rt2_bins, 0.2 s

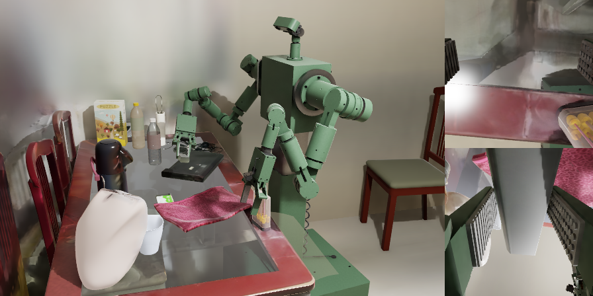R 486 -101 174, 30 74 -60, -95 22 -21, 40. L 392 425 153, 27 -1 -96, -2 -100 0, 85. Camera 943 1678 878, -32 -88 -34, -94 34 0

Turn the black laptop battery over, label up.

0 117 155 135 133 127 140 255 128 128 128 128 128 128 2
